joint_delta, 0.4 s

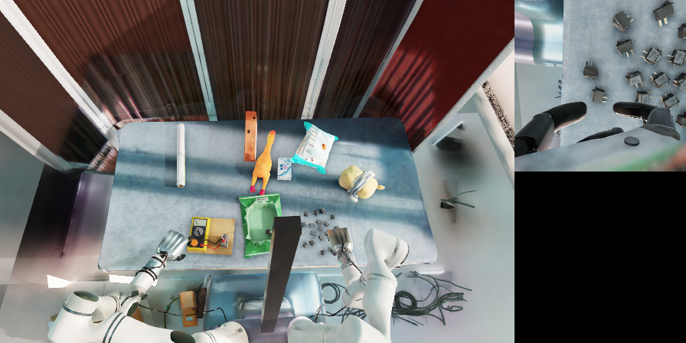R joints 63 -83 -30 -122 -23 95 -25, 328 -279 73, -2 10 -99, 100 7 -2, 27, tips 4 96 114, -8 121 142, -16 79 91, -33 80 78, -49 78 65. L joints -29 -59 7 -99 92 56 10, 331 297 115, -3 -28 -96, 92 -39 9, 33, tips -11 94 122, 4 121 149, 11 79 90, 26 80 78, 42 87 67. Camera 51 23 1303, 45 -2 -89, -5 -100 -1

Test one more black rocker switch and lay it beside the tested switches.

R521676391525242356666506t500500499 L500500500500500500500507t500500500i500500500l500500500
